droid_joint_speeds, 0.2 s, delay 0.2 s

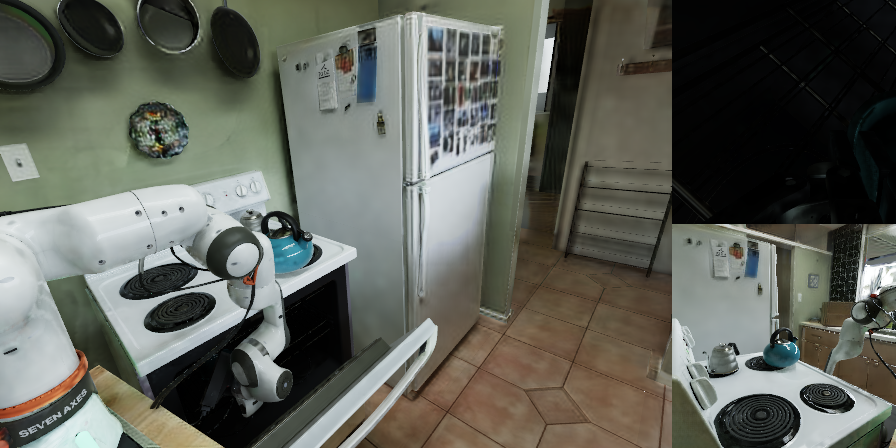R joints -12 88 12 -95 75 121 -35, 368 224 31, -6 94 -35, 82 24 51, 9. Camera -76 -599 837, 78 51 -36, 52 -85 -8

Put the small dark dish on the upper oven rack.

[0.02, 0.00, -0.01, 0.01, 0.02, -0.02, 0.00, 1.00]
